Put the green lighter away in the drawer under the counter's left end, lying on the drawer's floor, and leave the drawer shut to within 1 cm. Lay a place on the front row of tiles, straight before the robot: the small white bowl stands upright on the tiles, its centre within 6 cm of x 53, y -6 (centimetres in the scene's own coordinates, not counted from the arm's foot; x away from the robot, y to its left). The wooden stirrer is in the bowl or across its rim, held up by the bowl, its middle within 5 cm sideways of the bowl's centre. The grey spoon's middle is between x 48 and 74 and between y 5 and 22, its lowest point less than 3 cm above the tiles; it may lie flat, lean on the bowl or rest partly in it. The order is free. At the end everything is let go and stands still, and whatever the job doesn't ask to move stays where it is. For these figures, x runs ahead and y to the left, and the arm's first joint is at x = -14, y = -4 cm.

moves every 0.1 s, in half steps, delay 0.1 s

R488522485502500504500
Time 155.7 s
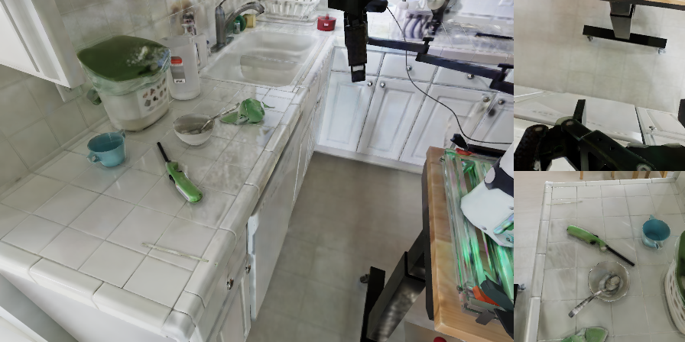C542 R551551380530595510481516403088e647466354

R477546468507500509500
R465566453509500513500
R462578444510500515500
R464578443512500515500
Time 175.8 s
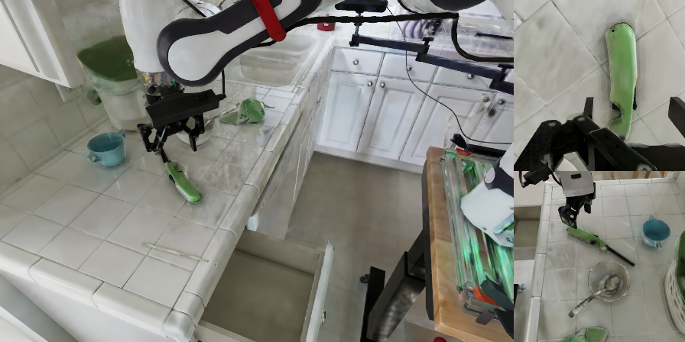C542 R457607387500600500417500444074e574513379

R481514510
R481502508
R483490508
R488484505
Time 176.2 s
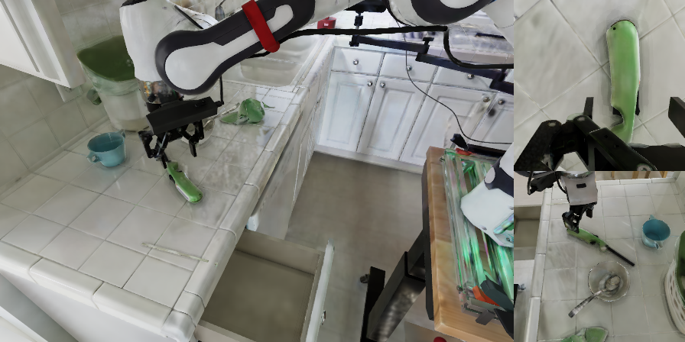C542 R456612388501600499417500444074e572517380

R496484502
R500492500
R504498500
R506500499
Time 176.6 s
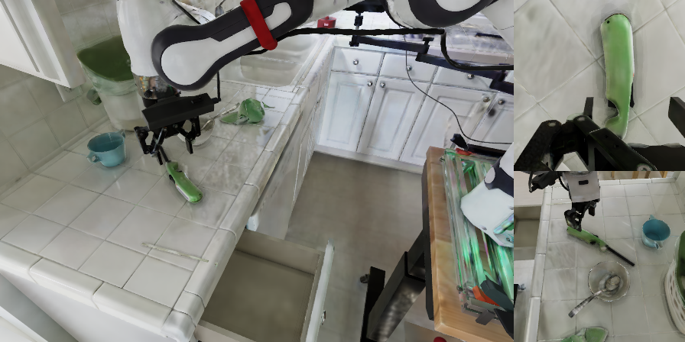C542 R454610389500600499417499444074e571518379

R506500501
R506500501
R506500501
R506500501
R506500501
R506500501
R506500501
R506500501
R504498502
R504498502
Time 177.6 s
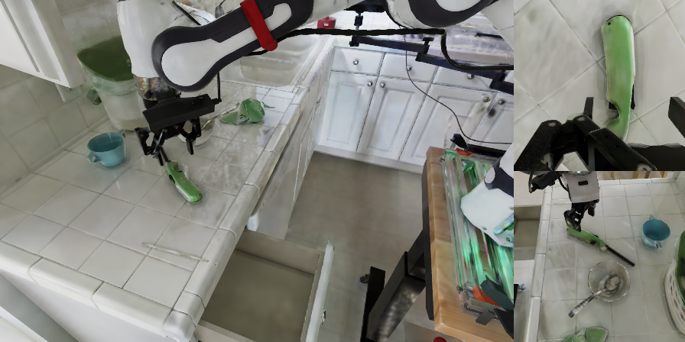C542 R454610389500600499417500444074e571518379

R502496502
R502496502
R500496502
hold
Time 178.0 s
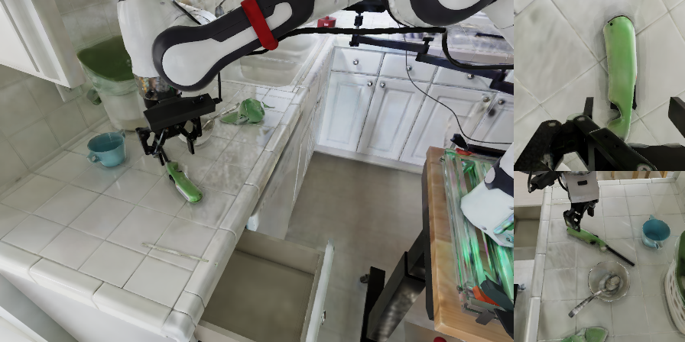C542 R455610389500600499417500444074e572517379

hold
hold
R498502498
hold
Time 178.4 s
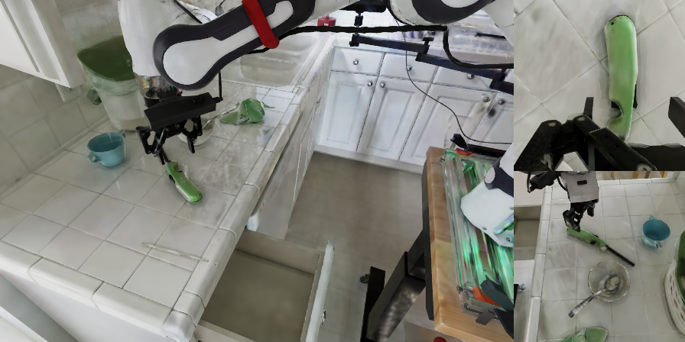C542 R455610389500600500417500444074e572517380

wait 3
R498530500500502500500
R496556500
R496560502500504500500
R492570503
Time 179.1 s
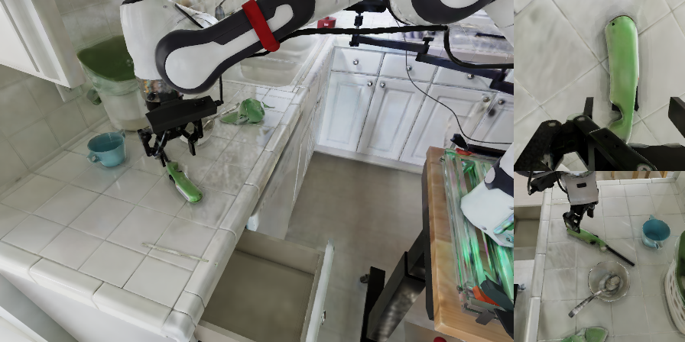C542 R455612389500600500417500444074e572517380

R490570501
R488564499
R488558499
R486550499
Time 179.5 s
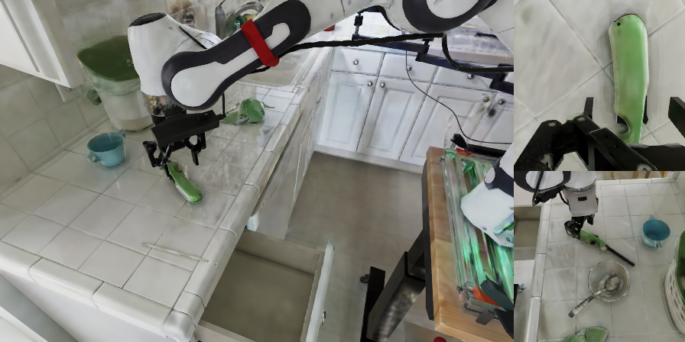C542 R456621389500600499416500445074e571520380

R486542499
R486530499
R486528497
R484528498
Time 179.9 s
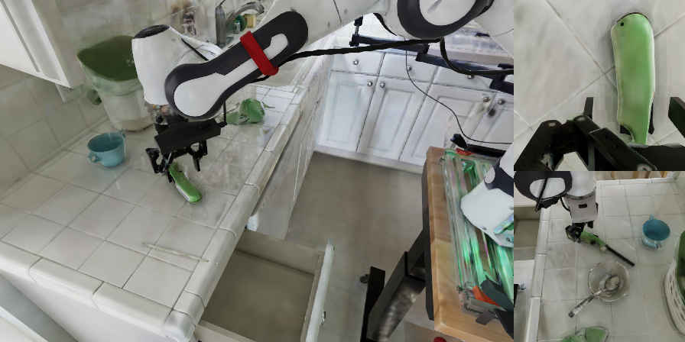C542 R456625389500600498416500445074e570522381

R484530498
R484534500
R484534500
R484528500
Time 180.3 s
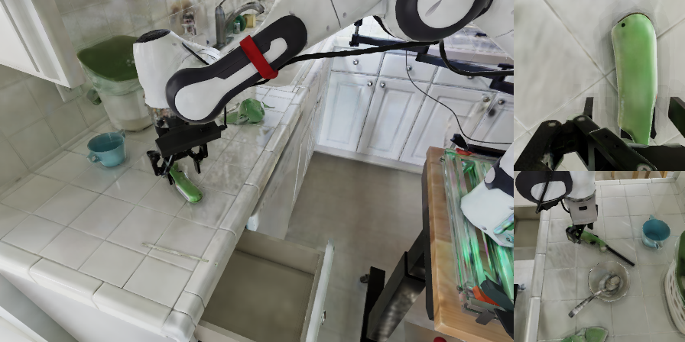C542 R456627389500600498416499445074e570523381

R484522500
R484516500
R484514500
R484514500
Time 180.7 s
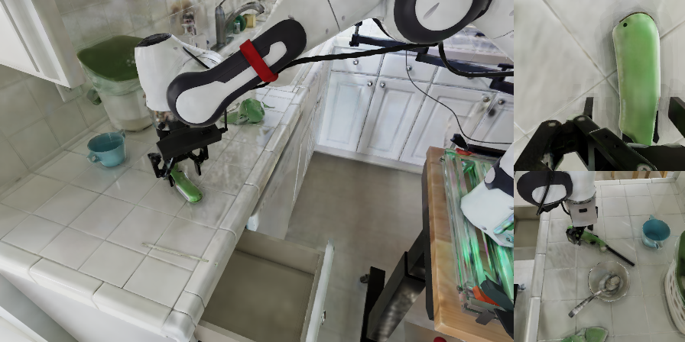C542 R456629389500600498416499445074e569524381

R484514500
R482512500
R482508502
R484502504
R489498507
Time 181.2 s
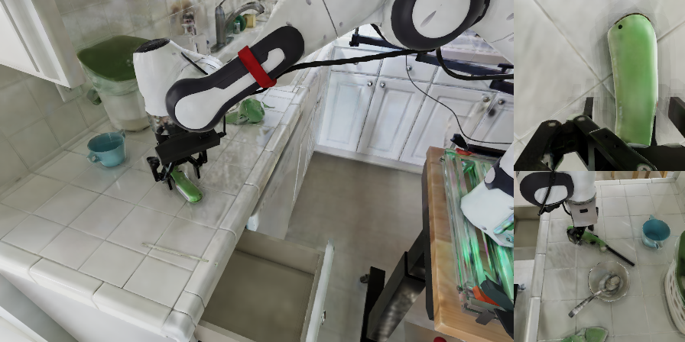C542 R455631388500600499416500446074e569526380

R495494507
R501494506
R506496503
R508498501
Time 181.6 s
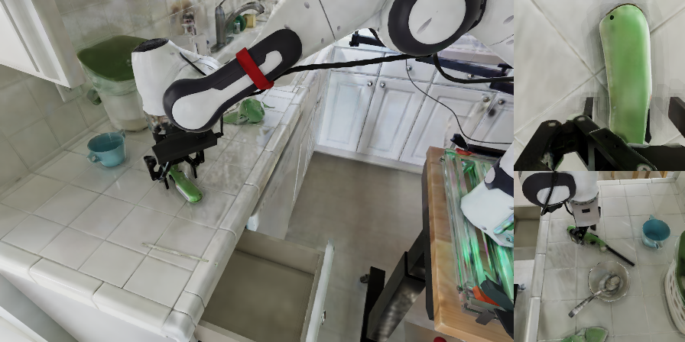C542 R453630389499600499416498446074e568528380

R508498501
R506498501
R504498500
R504498500
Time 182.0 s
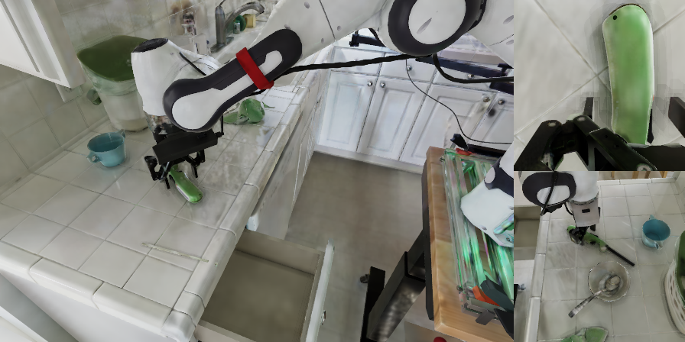C542 R454631389500600499416499446074e568528380

R504498498
R502498498
R504498498
R504498498
R504498498
R504498498
R504498498
R504498498500502500460
R504498498500502500460
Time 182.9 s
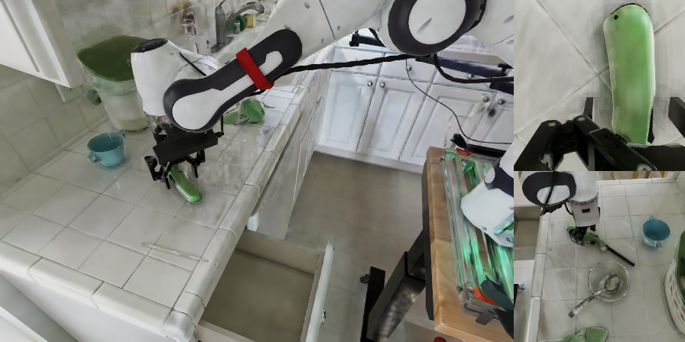C542 R454631389500600500416500446074e568528380

R504498498500502500460
R504498500500500500460
R502498500500500500460
R502498500500500500461
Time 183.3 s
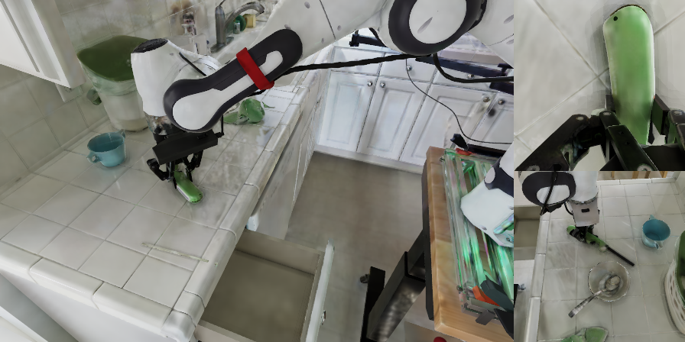C542 R454631389500600500416500446039e568527380

R500498502500500500461
R498498502500500500461
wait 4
R502460500
R504422498
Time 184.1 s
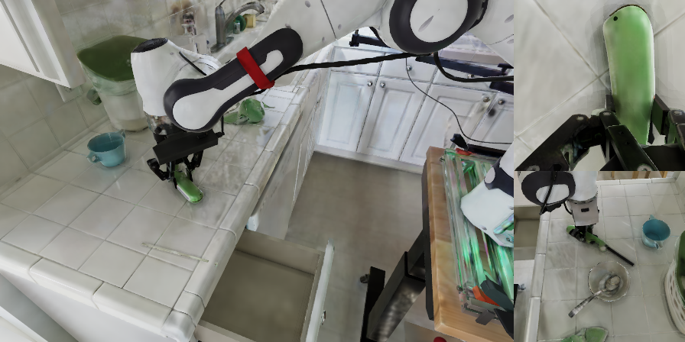C542 R454630389500600500416500446039e569526379

R528416479
R554428458
R576450440496500496490
R590476433494500497490
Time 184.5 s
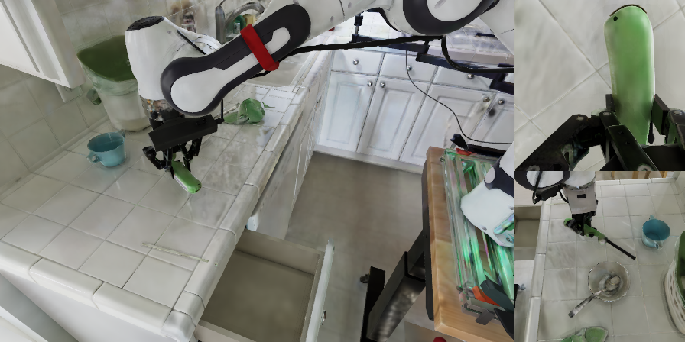C542 R456619387500600501416500446039e571518379

R594490432494500497490
R596498432492502499490
R575500448492502499490
R573498446492502501490
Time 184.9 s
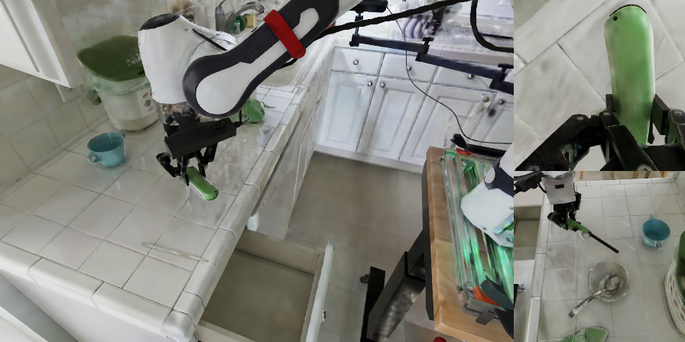C542 R467617377502600501417502445039e577505377

R573494444492502501490
R576494436490504501490
R563492447490504501490
R565490445490504501490
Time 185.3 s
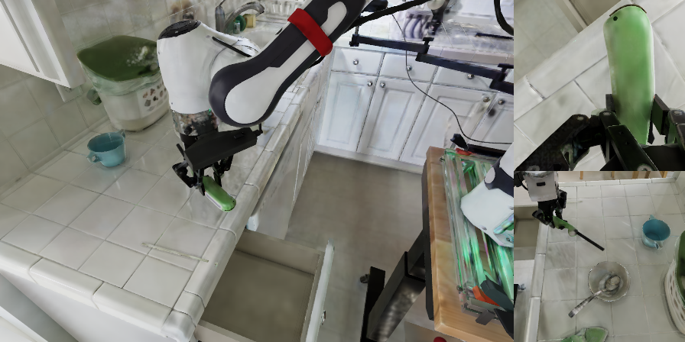C542 R478618370503600501417503444039e582498375

R565488443490506501490
R572488436488506501490
R557488446490506503490
R559486446490504503490
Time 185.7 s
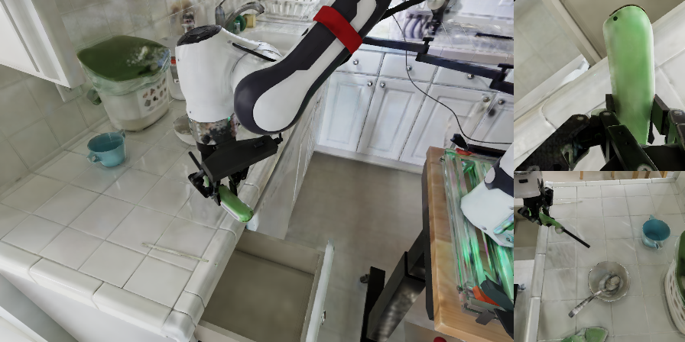C542 R487618362504600500417503444039e587492373

R563486443490506503490
R568486437490506501490
R553486448490506503490
R555486448490506503490
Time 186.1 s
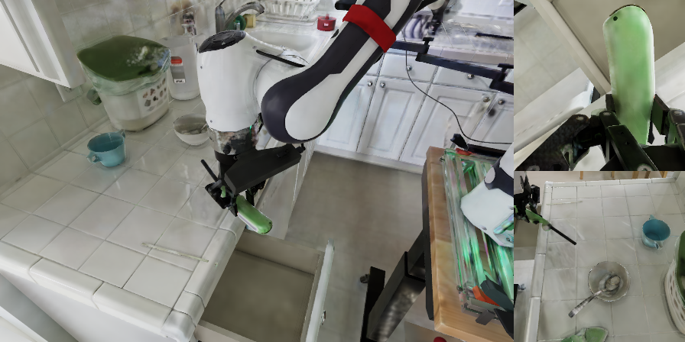C542 R496618356505600499418503444039e591487371

R557484444490506503490
R564486437490506503490
R551484449492506503490
R553482446492506503490
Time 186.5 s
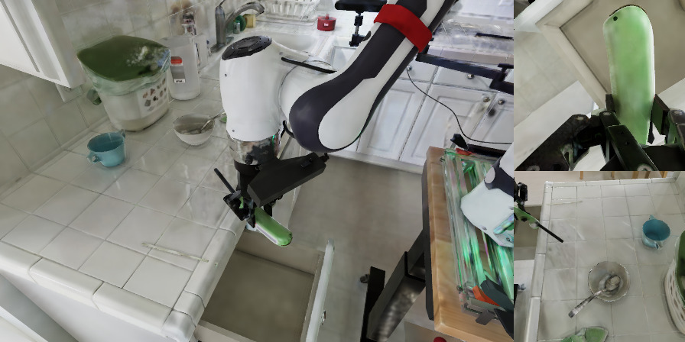C542 R507618347506600497418503443039e597482368

R555482444492506503490
R560482436492506503490
R545482445492506503490
R547482443492506505490
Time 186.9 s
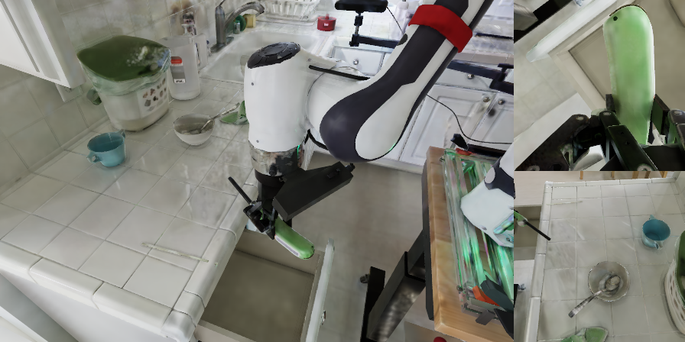C542 R516619340507600496418503443039e601479365

R548482439492506505490
R555484432492506505490
R543482443492506505490
R540490438488504499490
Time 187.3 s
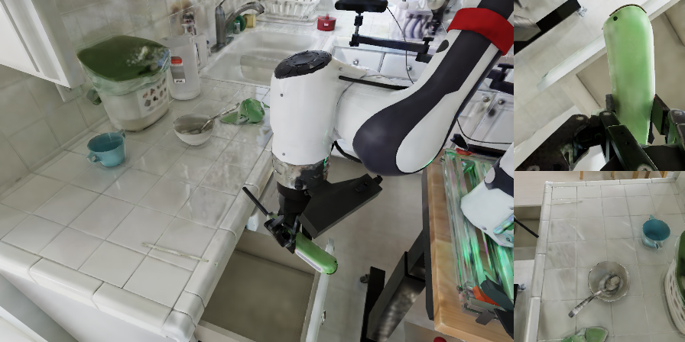C542 R526619332508600494418503443039e606476362

R535496432481504496490
R529502431477502494490
R515520428469498487490
R499536426460496482490
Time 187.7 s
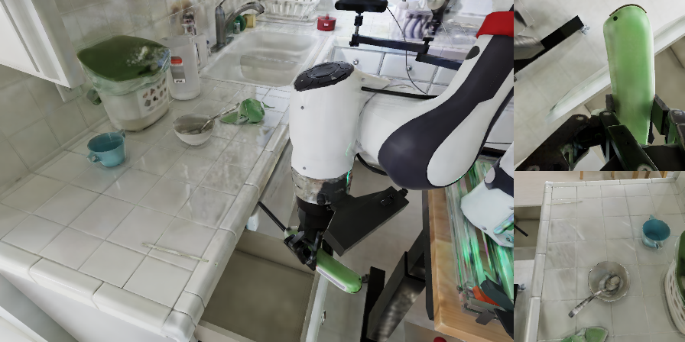C542 R533620324511599490418504443039e608475360

R467556435460496480490
R438572444460498480490
R427562453466502485490
R410562469473504491490
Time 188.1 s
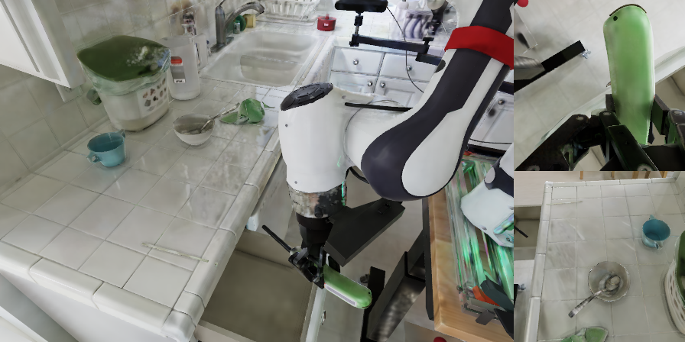C542 R536626318520596479421503439039e600479363

R400560484481502496490
R405552494488502497490
R400554500492500499490
R398558504494498501490
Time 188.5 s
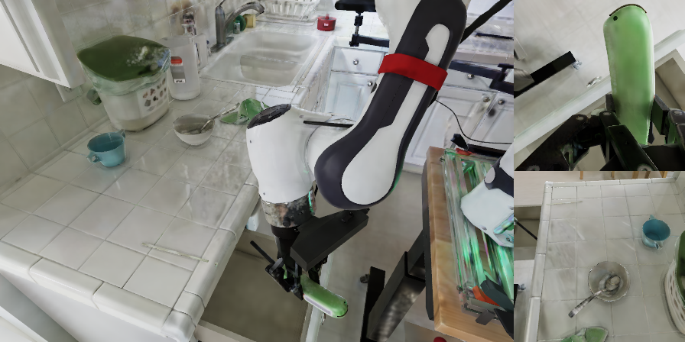C542 R527634317523593471419501441039e589489368

R404556504
R408570507498496502490
R413582513503494506490
R425578510503494506490
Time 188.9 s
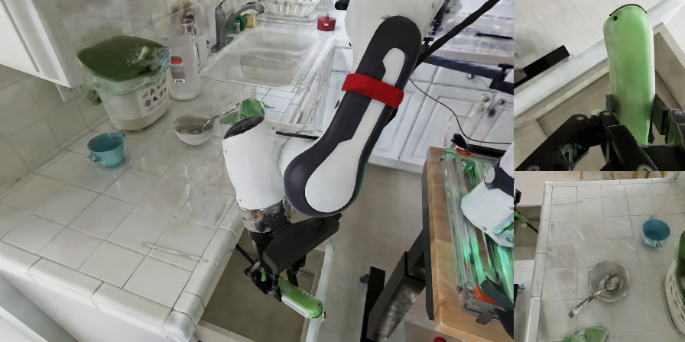C542 R517641319522593472420501440039e582496368

R437588510511494513490
R443598510520492522490
R455584509520494522490
R464588506524494522490
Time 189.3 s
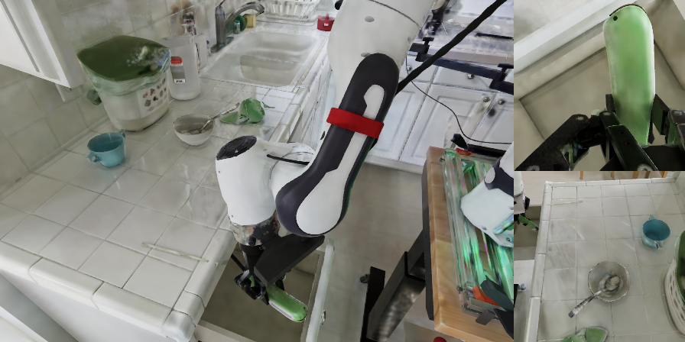C542 R512652322518596479422500437039e577503365

R471584507524494522490
R471580513524496522490
R477574512520496520490
R479566512516498517490
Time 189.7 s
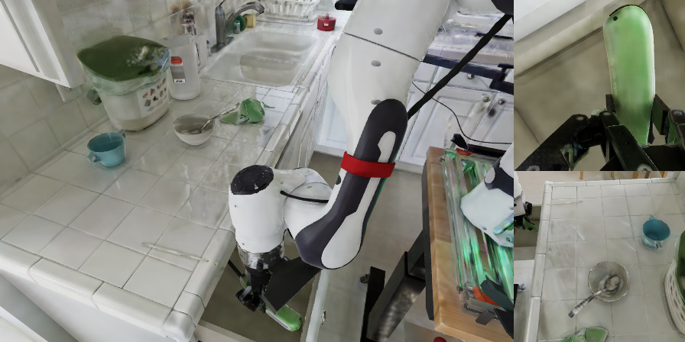C542 R510662323509599491425501434039e574508356

R481556512514498515490
R481546514511498511490
R479538512509498511490
R479530510507500509490
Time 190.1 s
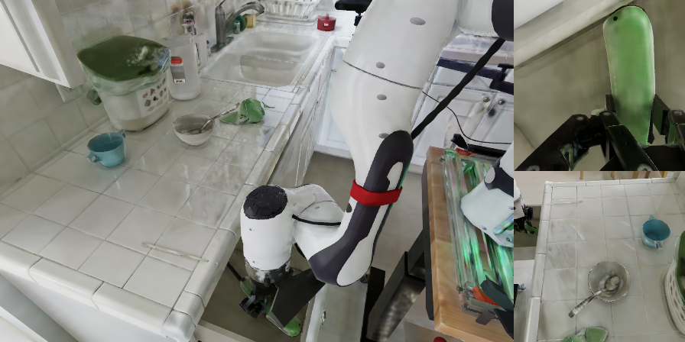C542 R510669323504600497426501433039e572511350

R479528508505500508490
R479530508503500506490
R479532508
R479534508
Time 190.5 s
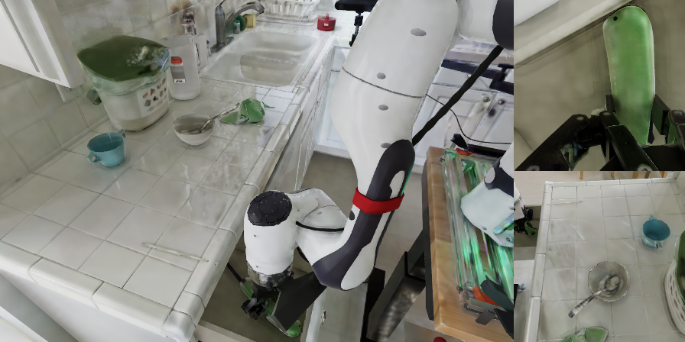C542 R511671324502600499427501432039e572513348

R477530506
R475526507
R472522505
R470518505
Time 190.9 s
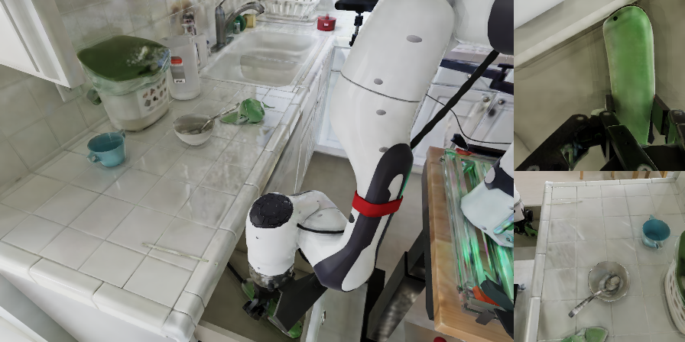C542 R511673324502600499426501432039e571514348

R470518505
R474518505
R482516502
R490510499
